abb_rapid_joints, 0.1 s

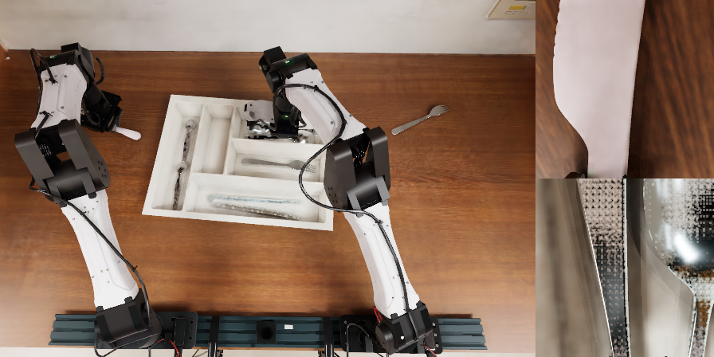R joints 25 151 138 -74 0 -62, 472 -30 30, 5 3 -100, 100 -7 4, 19. L joints 18 151 136 -71 -1 -54, 491 419 14, 4 3 -100, 95 -30 3, 14. Camera 15 2 801, 39 1 -92, 1 -100 0
T_ROB_R: MoveAbsJ [24.9,150.5,138.4,-73.9,-0.2,-61.6], vmax, fine, tool0;
T_ROB_R: g_MoveTo 18.6;
T_ROB_L: MoveAbsJ [17.9,150.8,136.4,-71.4,-0.8,-53.8], vmax, fine, tool0;
T_ROB_L: g_MoveTo 14.3;

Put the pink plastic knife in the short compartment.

T_ROB_R: MoveAbsJ [24.9,150.6,138.6,-73.9,-0.2,-61.6], vmax, fine, tool0;
T_ROB_R: g_MoveTo 18.3;
T_ROB_L: MoveAbsJ [17.9,151.1,136.6,-71.5,-0.5,-53.8], vmax, fine, tool0;
T_ROB_L: g_MoveTo 0.0;
